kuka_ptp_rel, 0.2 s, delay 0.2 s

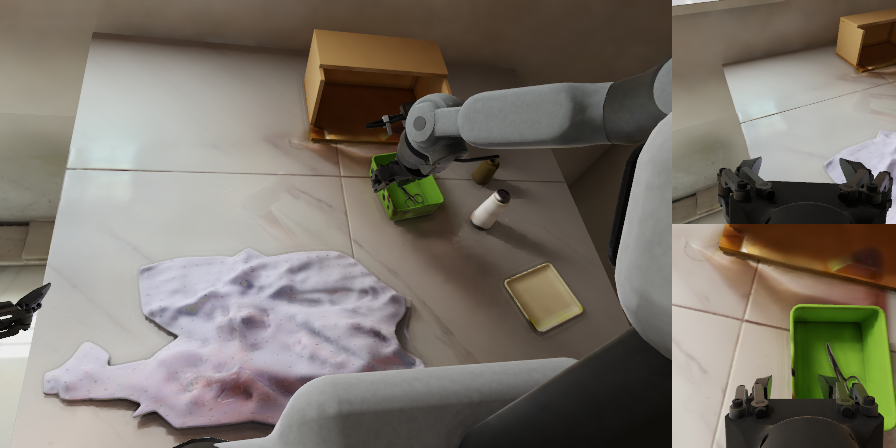R joints 62 74 -124 92 162 -24 28, 570 -154 58, 30 -6 -95, 21 -97 13, 55. L joints 135 -48 -113 -123 -53 34 48, 298 447 227, 75 -31 -58, -39 -92 -1, 89. Camera -12 202 857, 51 -24 -83, -12 -97 21

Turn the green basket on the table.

R: PTP_REL {A1 -0.92, A2 -1.45, A3 1.69, A4 -0.02, A5 -0.72, A6 -0.42, A7 1.33}
R: GRIP(54.8)
